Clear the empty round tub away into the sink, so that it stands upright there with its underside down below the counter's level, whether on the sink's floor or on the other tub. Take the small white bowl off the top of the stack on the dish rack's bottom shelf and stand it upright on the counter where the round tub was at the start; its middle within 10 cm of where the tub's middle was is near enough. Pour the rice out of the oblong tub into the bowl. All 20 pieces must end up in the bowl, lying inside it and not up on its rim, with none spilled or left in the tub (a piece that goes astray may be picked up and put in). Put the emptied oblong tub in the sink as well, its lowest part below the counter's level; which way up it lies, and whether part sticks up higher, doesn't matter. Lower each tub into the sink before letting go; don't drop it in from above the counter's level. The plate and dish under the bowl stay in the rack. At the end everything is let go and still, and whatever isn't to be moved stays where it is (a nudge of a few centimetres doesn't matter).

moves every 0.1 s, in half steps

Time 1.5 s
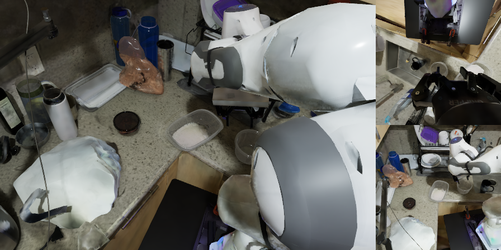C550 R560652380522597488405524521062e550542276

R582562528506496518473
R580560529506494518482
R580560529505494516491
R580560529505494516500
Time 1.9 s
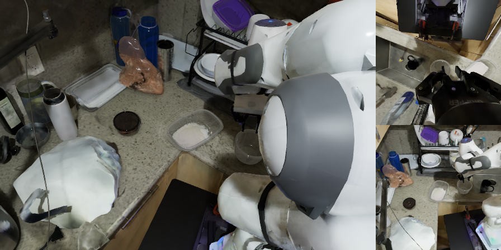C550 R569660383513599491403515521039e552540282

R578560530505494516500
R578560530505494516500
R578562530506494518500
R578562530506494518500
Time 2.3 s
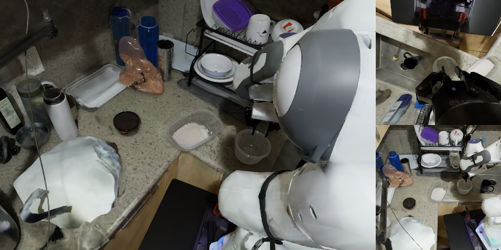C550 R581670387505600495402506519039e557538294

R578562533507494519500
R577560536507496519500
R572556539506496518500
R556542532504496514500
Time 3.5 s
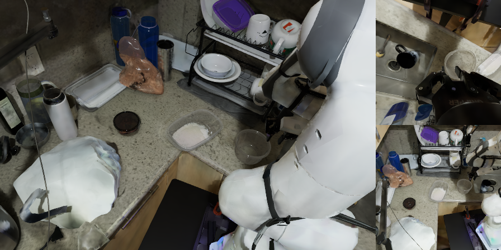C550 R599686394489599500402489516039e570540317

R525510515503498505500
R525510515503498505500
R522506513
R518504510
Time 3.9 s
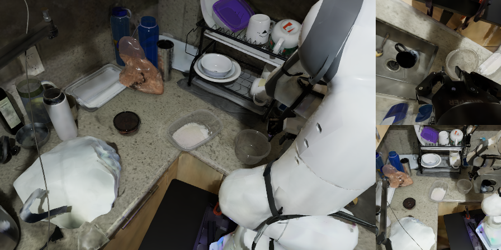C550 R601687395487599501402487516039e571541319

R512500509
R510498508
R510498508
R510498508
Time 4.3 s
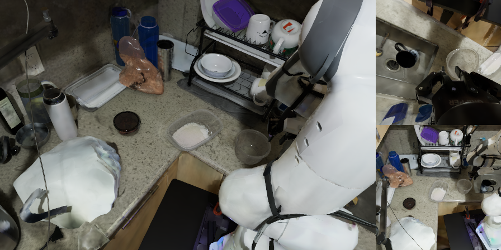C550 R602687396487599501402487515039e572541320

R510498506
R508500505
R504500502
hold
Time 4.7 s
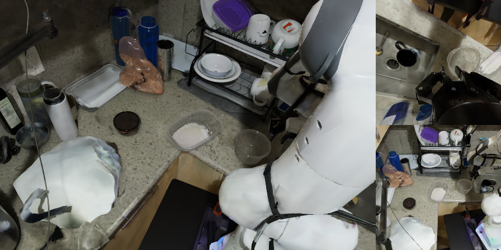C550 R603687396487599502402487515039e572541320

hold
hold
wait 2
R491524501
R483544503
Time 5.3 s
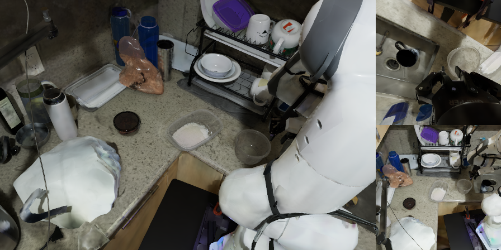C550 R603688396486599502402486515039e572542321

R479560503
R482552506
R482550506
R487542505
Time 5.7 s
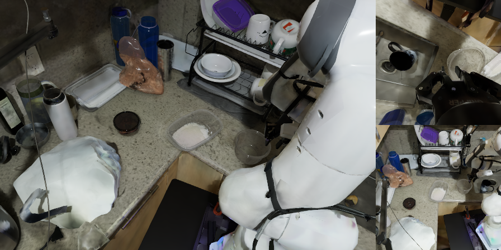C550 R601695396486599501402486516039e574544327

R491536508
R491532508
R491526508
R492524510
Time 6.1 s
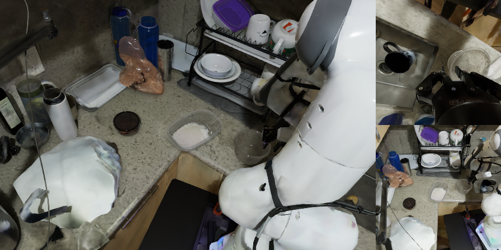C550 R600699396486599501402486516039e575545330

R492522510
R493522509
R493520509
R495514508
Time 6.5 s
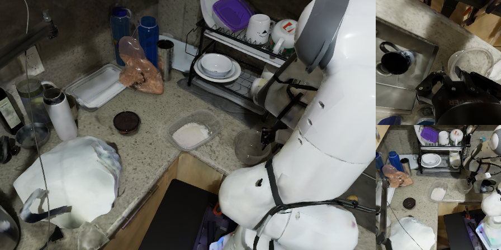C550 R600703396486599501402486516039e576547333

R495508508
R495504508
R495502508
R496502505
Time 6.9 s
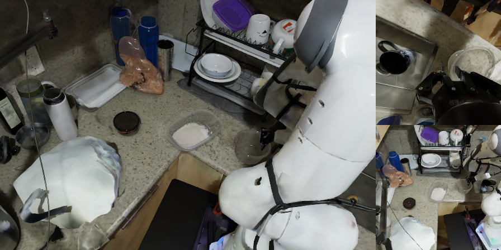C550 R599703397486599501402486515039e576547334

R497502502
hold
hold
hold
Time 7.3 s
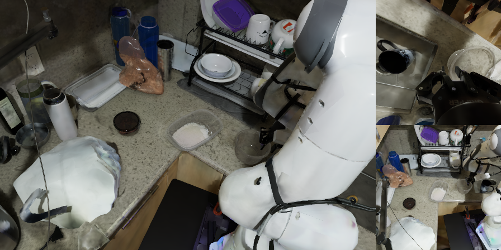C550 R599703397486599502402486515039e576547334

hold
R499500498500500500461
R499500498500500500461
R501500497500500500463
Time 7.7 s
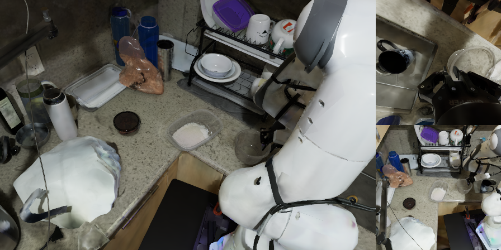C550 R599703397486599502402486515023e576547334

R501500497500500500473
R501500497500500500482
R499500498500500500490
R499498498500500500490
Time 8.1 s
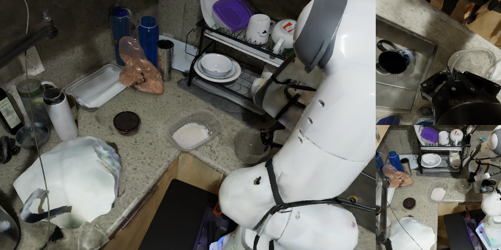C550 R599703397486599502402486515010e576547333

R499498498500500500490
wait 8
R514454492500498500490
R526410485500496500490
R550406470500484500490
R571412455500478500491
R585434443497470499491
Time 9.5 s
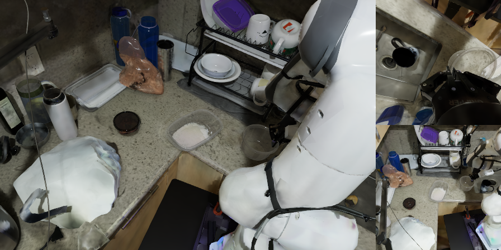C550 R605693395487599502401486508010e575543326

R566462451497476499490
R567480453496474500491
R570490454496470500490
R580494450496464500491
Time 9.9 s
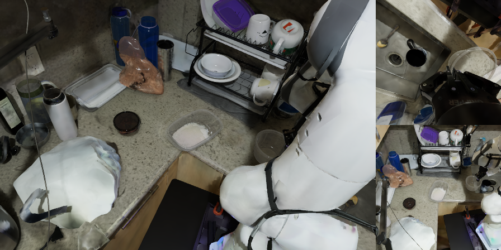C550 R615691388487599501401487495010e576542321

R593492449496462500491
R599492451496462500491
R602492453496462500491
R602496453496462500491
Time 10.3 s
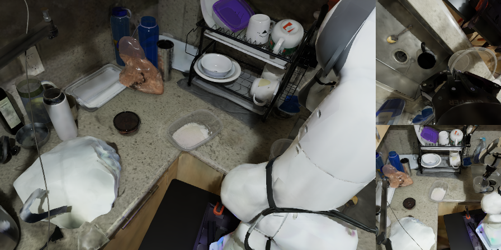C550 R625690382487599499403487479010e578542320

R603500455496460500491
R603502455494460501491
R605504454493460500491
R607504453493460500491
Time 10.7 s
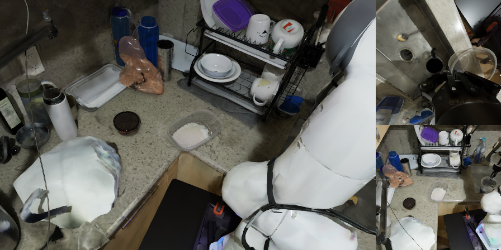C550 R639689374488599497409488459010e582543320

R607504453493460500490
R608504454494460501491
R611502455494460501490
R610502458494462501491
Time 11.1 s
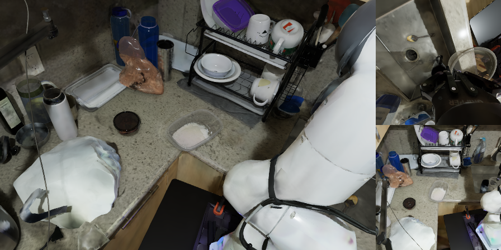C550 R651689368489599496417489445010e586545321

R614504460491462501491
R613504463491460501491
R612506466491460501491
R615506471491460501491
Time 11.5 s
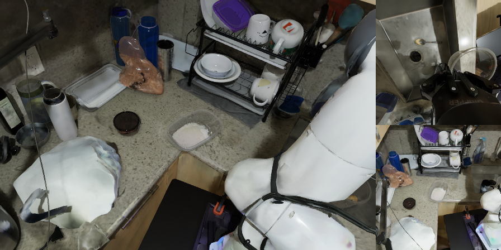C550 R666689363491599493431489429010e592548323

R619506473491460501491
R618506476491462501491
R619506480492462502490
R619506485492462502491
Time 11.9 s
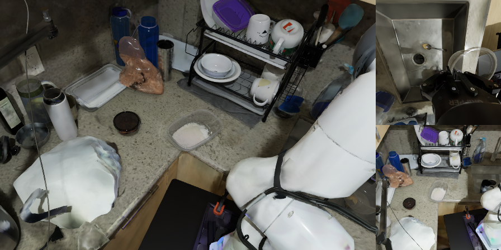C550 R680689360493599492445489417010e599552326

R619508489492460502491
R619520492492462502491
R615534494492462502491
R614544495492464502491
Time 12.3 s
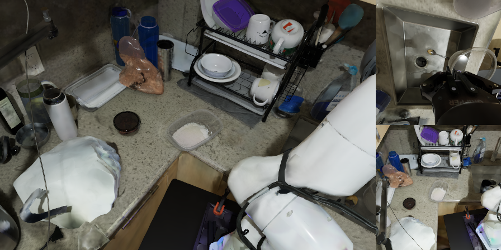C550 R694690359496599490461489409010e606558328

R593568496492470502491
R575586497492478502491
R559602497494482501491
R547582500496488500491
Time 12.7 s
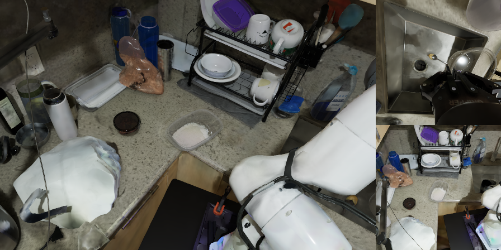C550 R702699358495599489470488405010e614565331

R538584501495492499491
R531586500496494498491
R526594501496496498491
R523580500
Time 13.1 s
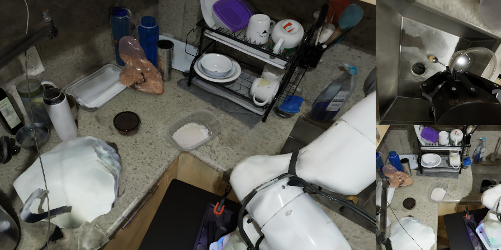C550 R703712359496599488472487405010e620573334

R524586497
R525590499
R525594499
R523582500
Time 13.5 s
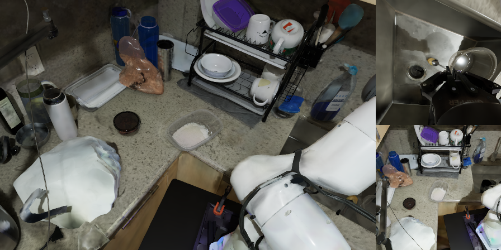C550 R704722358496599488473487405010e623579335

R523578500
R524568502
R524560502
R522554501
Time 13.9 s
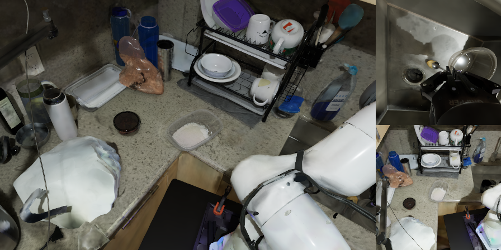C550 R704731358495599488473487405010e626586336

R522546501
R519540500
R519536500
R519534500
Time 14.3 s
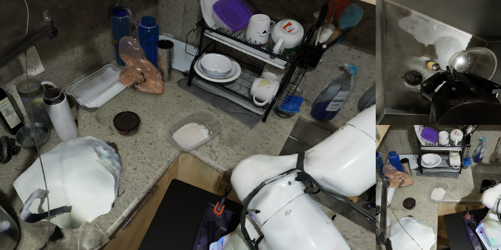C550 R704736358496599488473487404010e628589337

R519534500
R519534500
R518530499
R516524500
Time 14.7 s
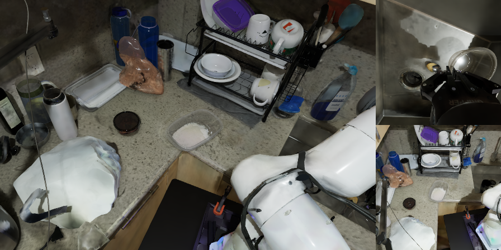C550 R704739359496599488473487404010e629592337

R516518500
R516514500
R516512500
R515512498
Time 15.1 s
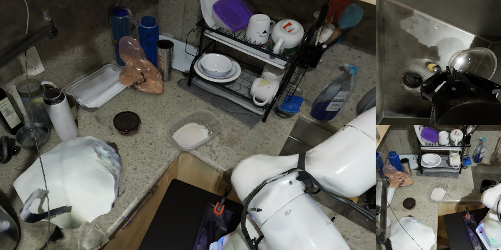C550 R705740359496599488474487404010e629593337

R512512497
R508510498
R504506500
hold
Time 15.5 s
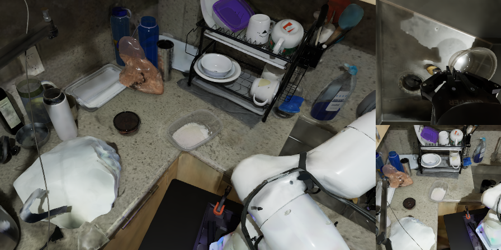C550 R706741358497599487473487405010e630595337

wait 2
R497498499
R496498498
R496498498
R496498498
R496498498
R496498498
R496498498
hold
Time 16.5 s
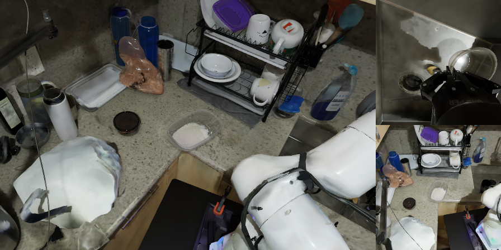C550 R707741358497599487473486405010e630595337

hold
hold
hold
R498498501500500500521
R498498501500500500521
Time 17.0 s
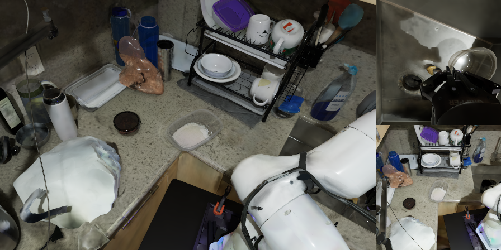C550 R707741358496599487473486405014e630595337

R498498501500500500520
R498498501500500500512
hold
hold
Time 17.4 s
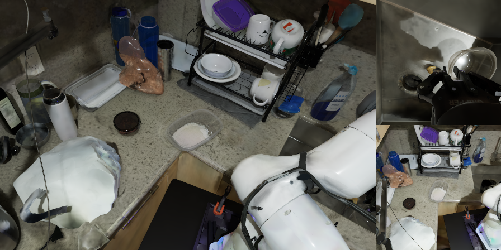C550 R707741358496599487473486405030e630594337

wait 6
R498452501
R499404503
R492362495
R485336486
